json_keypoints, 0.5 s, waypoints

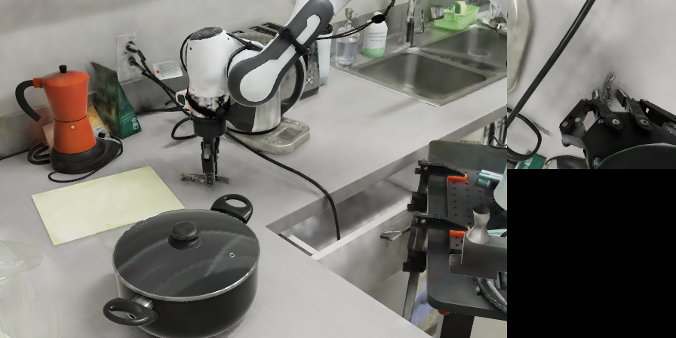R 667 -86 13, -1 0 -100, -17 99 0, 45. Camera 276 1111 751, 21 -84 -50, -97 -24 0
{"arm": {"points": [668.0, -85.6, 133.4, 672.9, -117.6, 13.3, 661.8, -53.7, 13.4]}}

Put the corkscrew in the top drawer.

{"arm": {"points": [668.0, -85.6, 133.4, 669.0, -95.5, 13.3, 665.6, -75.8, 13.4]}}
